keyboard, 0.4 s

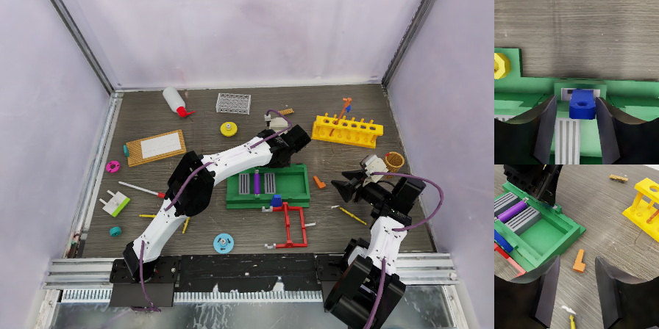R 255 809 411, -63 17 75, 76 -1 65, 41. L 59 888 523, -6 80 60, 100 4 4, 45. Camera 950, -3 87 50, 100 3 0

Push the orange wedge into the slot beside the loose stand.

R> a8 f5 w11 k13 e6 l5 x16 L> d8 r38 s20 i2 e4 l2
